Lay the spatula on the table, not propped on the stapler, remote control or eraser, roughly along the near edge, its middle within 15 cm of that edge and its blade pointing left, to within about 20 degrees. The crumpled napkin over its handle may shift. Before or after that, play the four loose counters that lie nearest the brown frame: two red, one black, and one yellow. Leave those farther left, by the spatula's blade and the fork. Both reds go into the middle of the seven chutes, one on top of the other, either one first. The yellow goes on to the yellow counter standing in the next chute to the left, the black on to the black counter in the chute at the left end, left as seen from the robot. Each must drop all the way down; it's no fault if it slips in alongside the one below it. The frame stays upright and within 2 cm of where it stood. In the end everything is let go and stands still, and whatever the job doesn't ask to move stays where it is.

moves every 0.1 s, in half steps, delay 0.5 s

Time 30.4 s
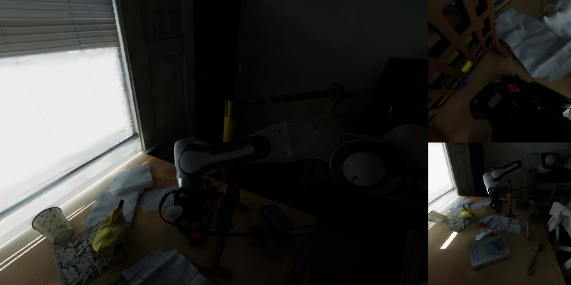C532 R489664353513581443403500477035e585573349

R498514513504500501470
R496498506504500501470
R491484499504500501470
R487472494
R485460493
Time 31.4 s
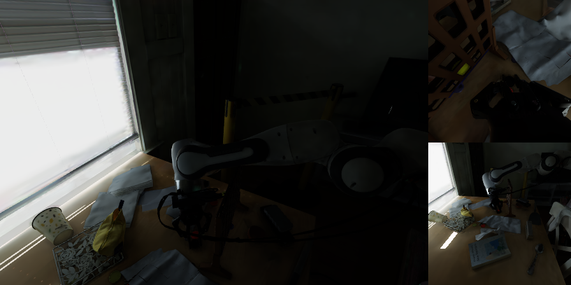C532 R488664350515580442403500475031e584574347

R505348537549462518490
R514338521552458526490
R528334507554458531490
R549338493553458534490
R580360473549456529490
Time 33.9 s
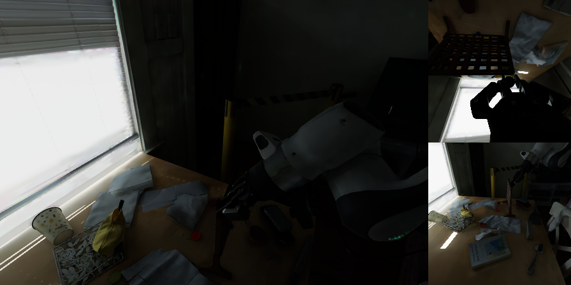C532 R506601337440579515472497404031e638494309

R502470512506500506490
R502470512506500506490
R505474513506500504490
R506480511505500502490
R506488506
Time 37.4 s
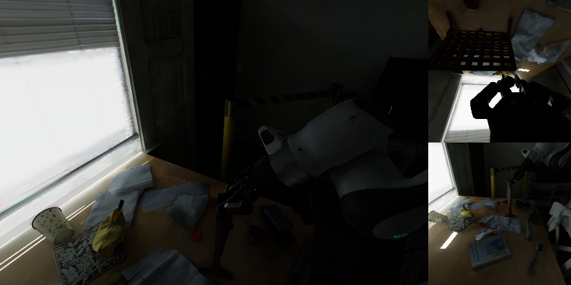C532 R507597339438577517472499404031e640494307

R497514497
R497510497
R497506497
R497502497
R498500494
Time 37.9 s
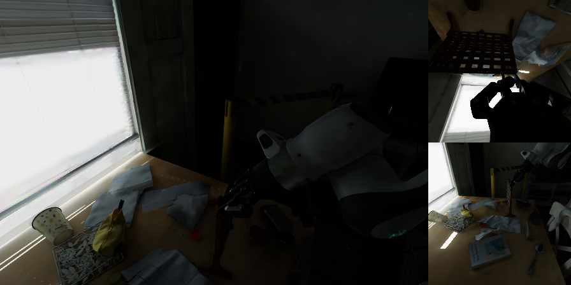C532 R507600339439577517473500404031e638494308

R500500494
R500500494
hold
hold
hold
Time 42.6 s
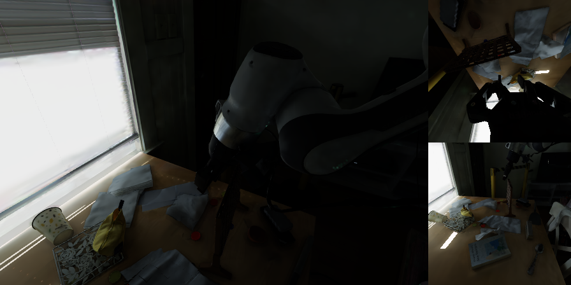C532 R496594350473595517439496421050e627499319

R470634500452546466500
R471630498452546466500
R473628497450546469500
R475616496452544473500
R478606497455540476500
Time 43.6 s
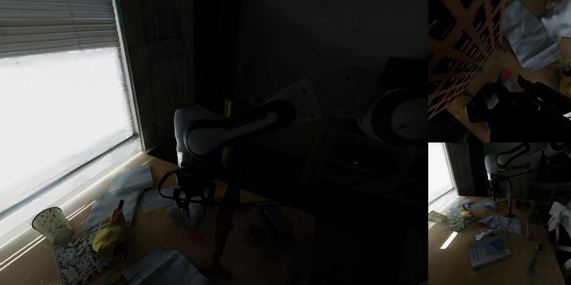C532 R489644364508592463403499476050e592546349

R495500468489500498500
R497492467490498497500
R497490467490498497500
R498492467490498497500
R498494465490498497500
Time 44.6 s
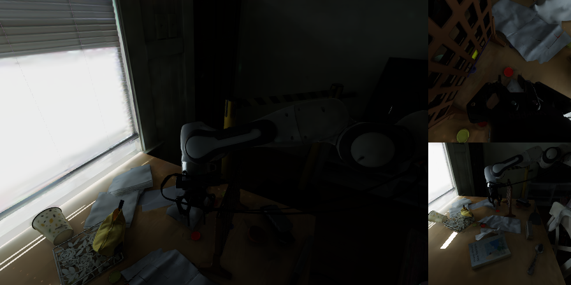C532 R488656366505586450401499488050e589563353

R501500504
hold
hold
hold
hold
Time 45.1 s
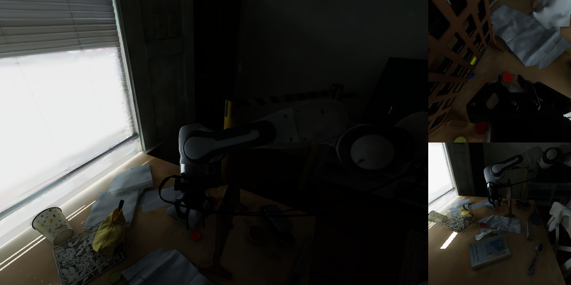C532 R488656362506585447401499487050e588564352

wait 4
R501510496
R499520492500498500500
R500532487500496500500
R496542484
R495540487
R493536492
R489528500503498503495
R489524504503498503495
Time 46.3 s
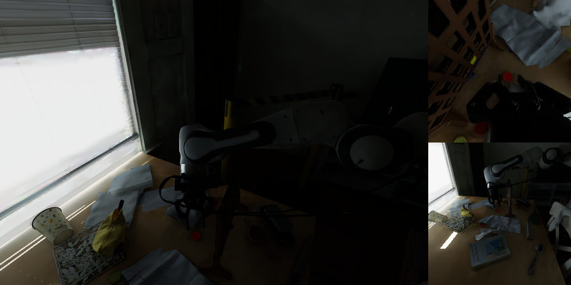C532 R488657362507585447401500487050e588564352

R488522507504498505494
R489522506504498505500
R489522506504498505494
R489522506504498505500
R489522506505498502494
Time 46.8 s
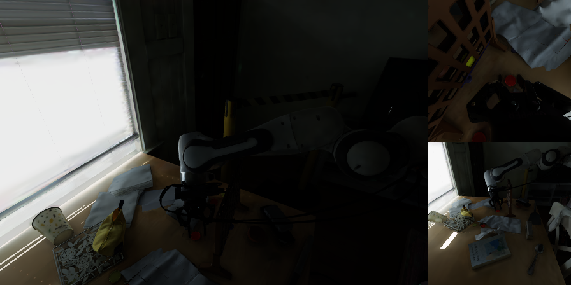C532 R489663359509584446401502487047e587567351

R491524505
R493522505
R496522506
R498524505
R498524505
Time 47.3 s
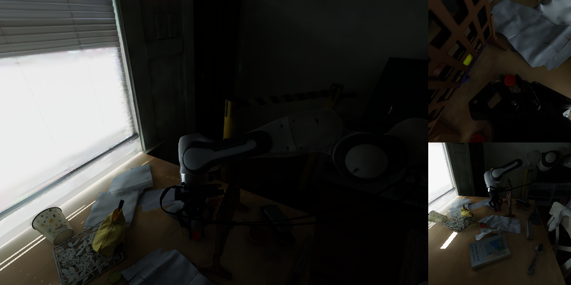C532 R488664359508584446401501487037e587568351

R498522505
R498522505
R499522504503498501489
R499520504503498501489
R501518504503498501469
R503516503503498501469
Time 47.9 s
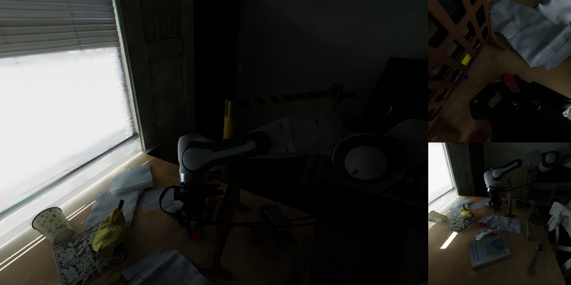C532 R488664360508584446401501487035e587569351

R501496504504498501469
R499474504
R490444497507494502490
R481414488511490502490
R474378475518478504490
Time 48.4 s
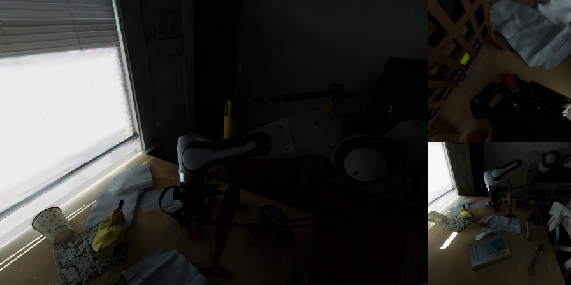C532 R487664360508584447401500486031e587569350

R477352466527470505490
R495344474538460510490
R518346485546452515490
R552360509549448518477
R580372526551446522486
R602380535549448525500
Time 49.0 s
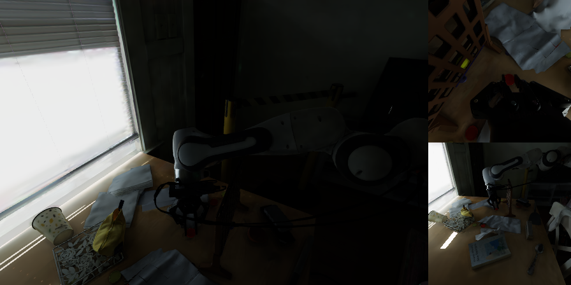C532 R483655358507587450402498482031e586565348

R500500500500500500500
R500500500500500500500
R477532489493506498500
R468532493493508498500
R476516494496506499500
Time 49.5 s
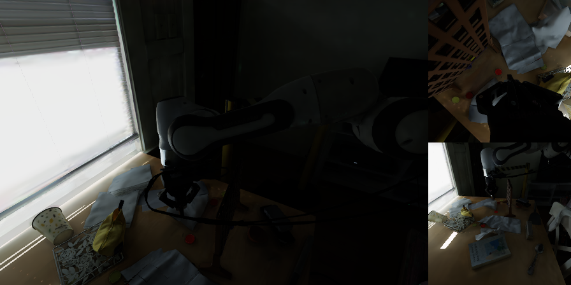C532 R478629358502597477411492455000e589543342

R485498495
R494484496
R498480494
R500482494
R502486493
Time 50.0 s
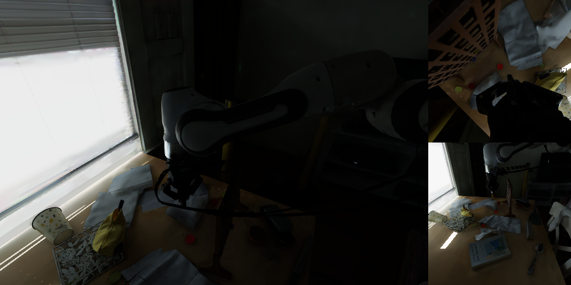C532 R479627360500598481413491451000e592536342

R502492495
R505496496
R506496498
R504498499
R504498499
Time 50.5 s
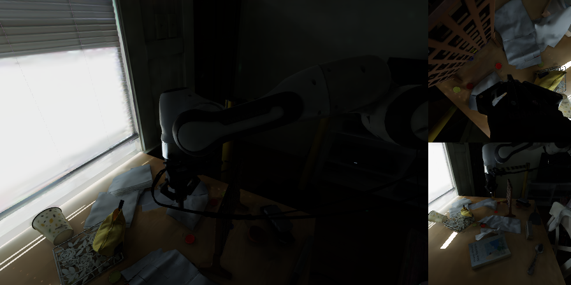C532 R477626360500598481413491452000e591538342

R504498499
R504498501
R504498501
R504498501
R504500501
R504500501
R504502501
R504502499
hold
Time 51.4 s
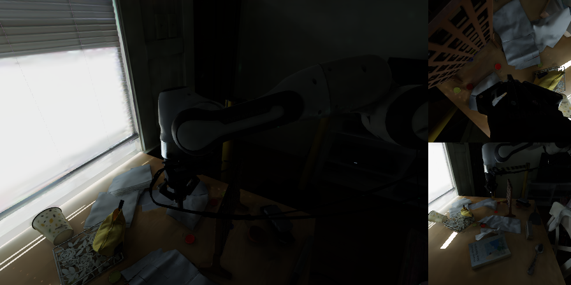C532 R477626360500598480412491453000e591538342

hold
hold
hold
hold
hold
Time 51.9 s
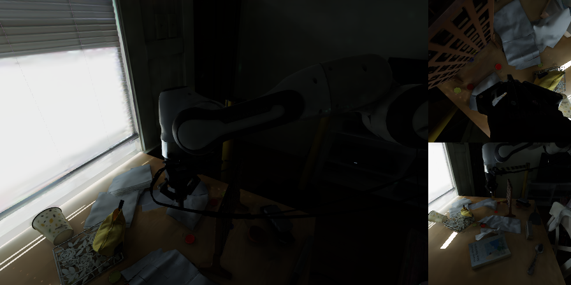C532 R478626360500598480412491453000e591538342

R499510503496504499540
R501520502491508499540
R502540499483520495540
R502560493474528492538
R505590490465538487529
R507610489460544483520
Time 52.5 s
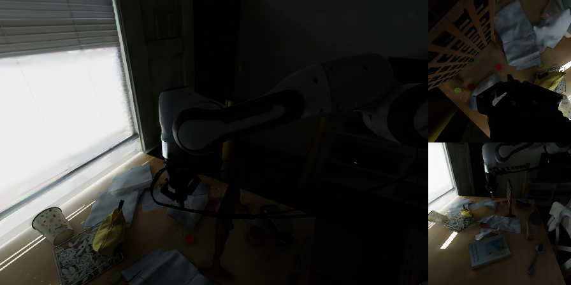C532 R478626359501598480412491453004e591538342

R505614490459546481511
R499608492460544483500
R493592492465538485500
R490578489470532488500
R485558488478522493500
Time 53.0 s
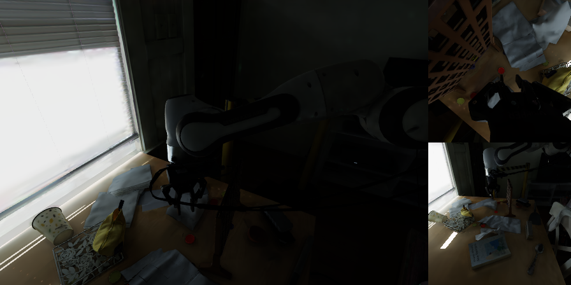C532 R481634360503596471406492467044e591541345

R481544488484516497500
R479526489487510500500
R480512492490506502500
R479506495492504503500
R482504496492504503500
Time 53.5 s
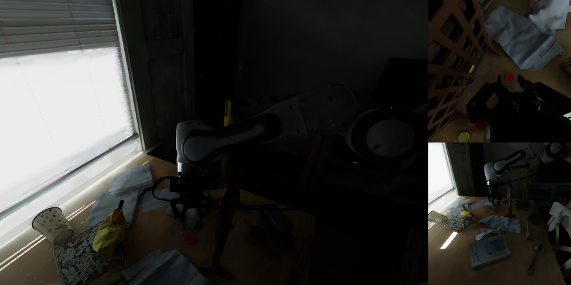C532 R486653359504588452400500492051e589554350

R483506495494504500500
R483506495494504500500
R485506499494504502500
R484502504
R486496507
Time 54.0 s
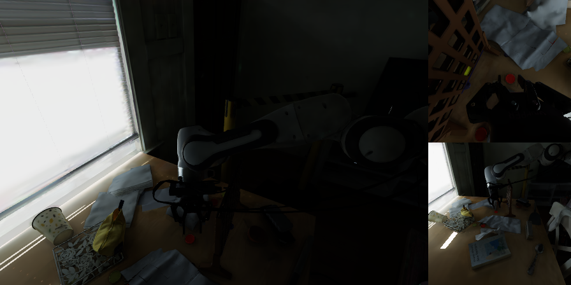C532 R485656358503586450400501494051e589558351

R490490508
R493490505
R499494503
hold
R504502501
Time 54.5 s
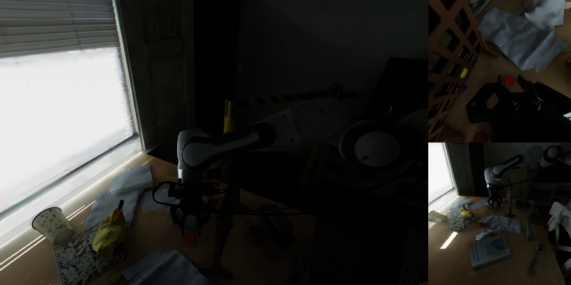C532 R484658357502584447400500497051e588561351

R504502501
R504502501
R504502501
R504502501
R504502501
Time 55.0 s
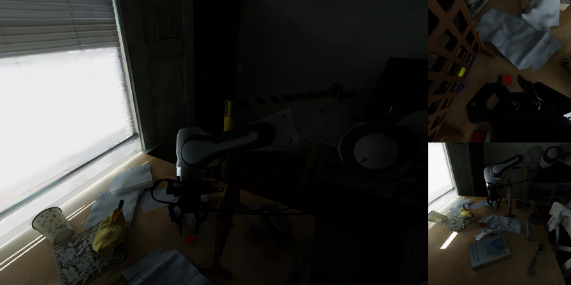C532 R483656357501585447400500497051e588562351

R504502501
R504502501
R504502501
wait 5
R500506500
R498514501502498499500
R496526501
R494536500
R493538498
R489538500
R486532503503498503495
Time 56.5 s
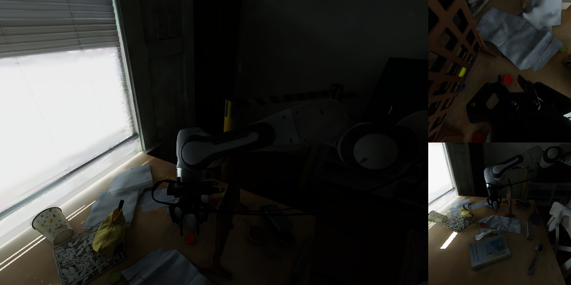C532 R483657357502585447400500497051e588562351

R483528506504498505495
R481526507504498505493
R482526509
R482526509503498503493
R482528509
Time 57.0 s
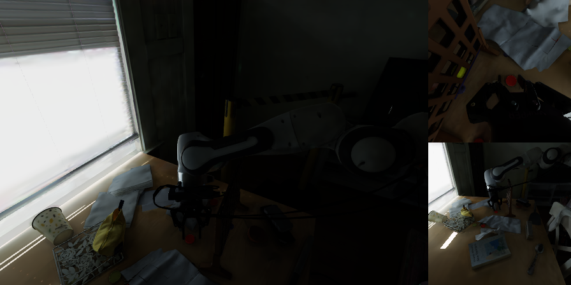C532 R485661356504584446400502496050e587564351

R484528508503500503494
R488530507
R490528508
R490528508
R490528508
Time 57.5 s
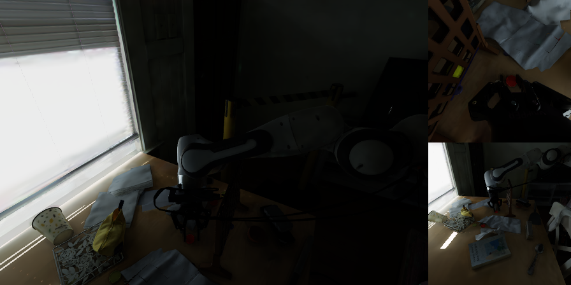C532 R484663356504584446400501496040e587565350

R489528506
R489528506
R490528508
R490528508
R490528508
R490528508
R490528508
R489518506
R491506505
R491498505503500503505
R491490503503500503505
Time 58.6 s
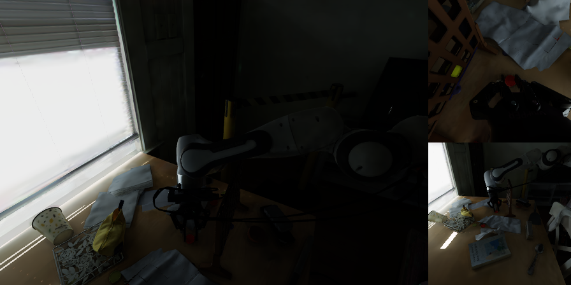C532 R484663356503584446400501496035e587566350

R491494503503500503510
R492496501503498501506
R492500501
R492504501
R492508503
R493512505
R492514507
R490514508
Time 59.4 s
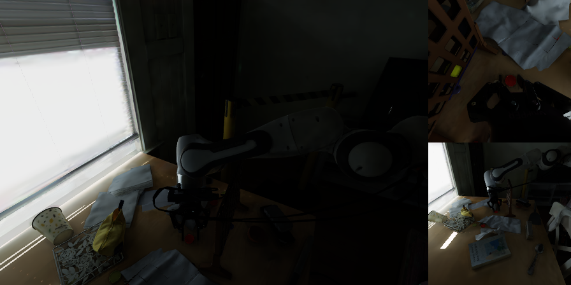C532 R484663356503584446400501496046e587566350

R488514509505500502495
R490516508
R492518507505500502493
R494520506
R494520506503500501495
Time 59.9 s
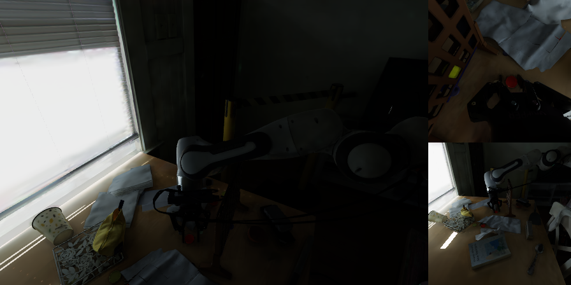C532 R484664355504584446400501496046e587567350

R496520506
R496520506
R498520505
R498520505
R498520505
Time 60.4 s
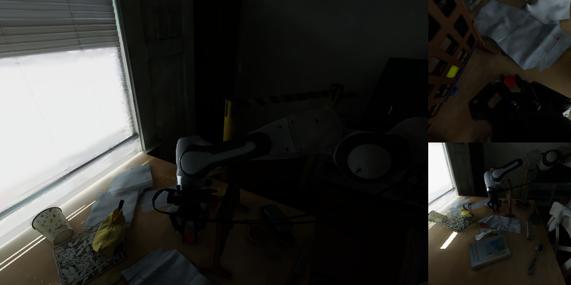C532 R483664356503585447400501496037e586567350

R498520505
R498520505
R498520505
R498520505
R498520505
R498520505
R498520505
R498520505
R498518505503498501489
R498518505503498501489
R498516505503498501468
R498516505502500499470
R498492507504498501470
R497470510504498501470
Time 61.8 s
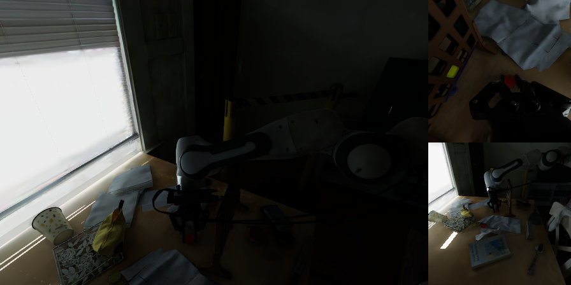C532 R483664356503585447400500496032e586567350

R500434517509492501490
R502400523511484502490
R514366527524468506490
R523344528531456510490
R537340521542446515490
R555344510549442516490
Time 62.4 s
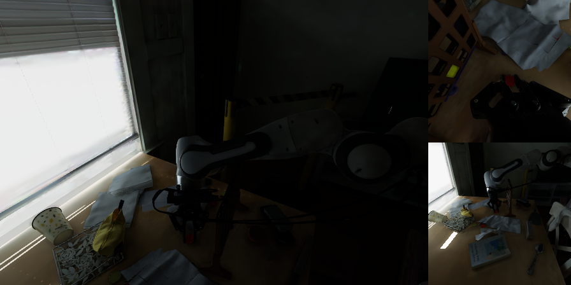C532 R483663356502585447400500495031e587564349

R565350502554442519490
R575354494554444521490
R581354494556448520490
R583350495556452518490
R593358498558452524490
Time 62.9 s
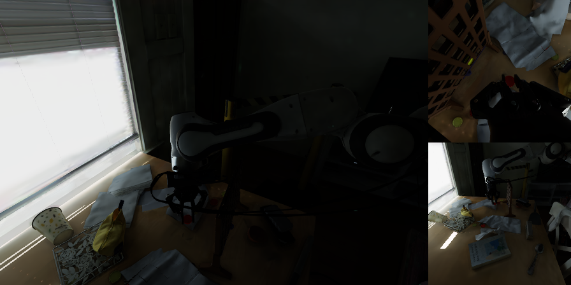C532 R482643362504592461403494475031e589552347

R598366501557450528490
R613386500556448537490
R625400497554448542490
R637418495552448549490
R647434489550450550490
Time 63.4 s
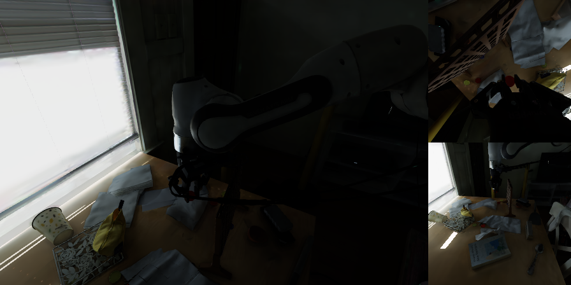C532 R486617363497600493417494444031e602522338

R644460482545454548490
R636478481540460545490
R604496488533470537490
R573502490527478528490
R543506489519484518490
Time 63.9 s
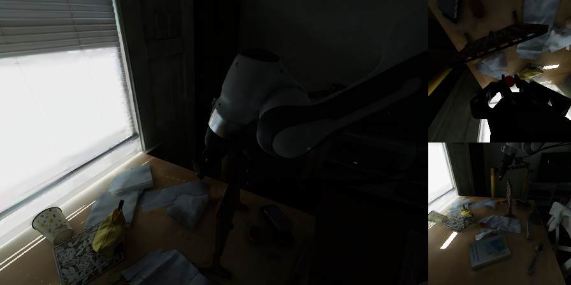C532 R496596365466592518441494420031e625500323

R517510489513488512490
R501514491509490507490
R493514492506494506490
R489514493504494505490
R489510493503494503490
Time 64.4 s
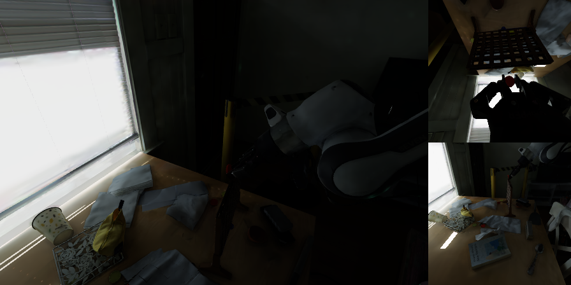C532 R515596364439576525460498408031e641494310

R488504491
R490498489
R487494488
R487492488
R487492488
